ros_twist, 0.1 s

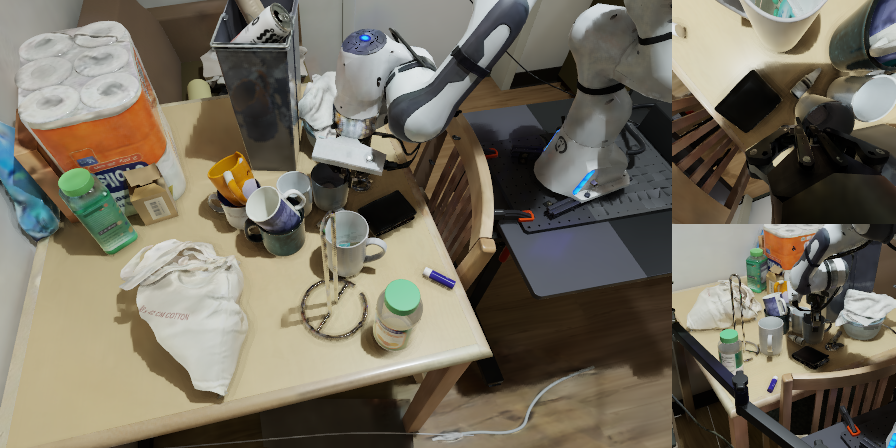R 546 -16 76, 6 -3 -100, 90 -43 7, 7. Camera 692 619 802, -11 -58 -81, -98 19 -1

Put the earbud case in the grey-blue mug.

twist: {linear: {x: -0.009, y: -0.072, z: 0.008}, angular: {x: 0.01, y: -0.02, z: 0.79}}
gripper: {position: 0.000}
